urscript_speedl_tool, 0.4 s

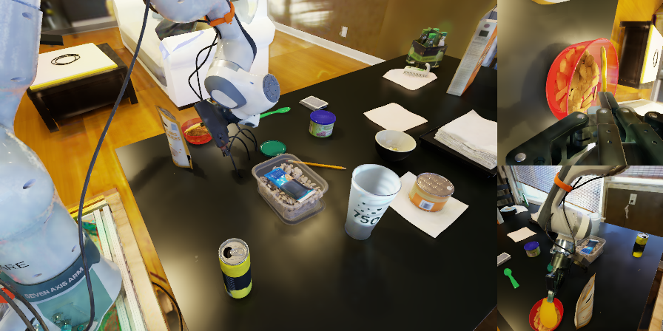R -163 498 796, -62 60 51, -46 -80 39, 2. Camera 575, -2 65 76, 100 3 0

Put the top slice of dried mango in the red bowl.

speedl(in_tool([0.000, -0.001, 0.001, 0.00, 0.00, 0.00]), a=5)
rq_move(255)
